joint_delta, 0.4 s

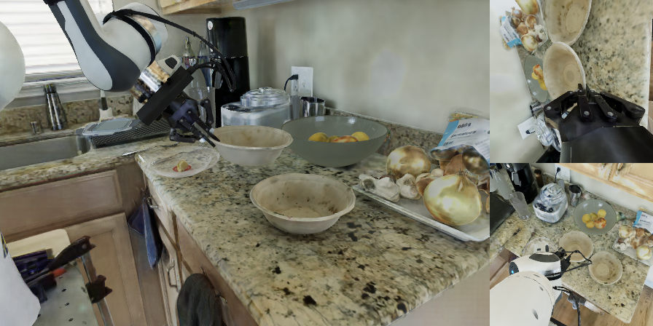R joints 76 4 -48 -146 -88 153 40, 471 195 129, 62 -23 -75, -71 25 -66, 10. Camera 108 -485 360, 52 78 -36, 82 -57 -5

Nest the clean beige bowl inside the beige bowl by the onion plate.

R513488490494499488501501
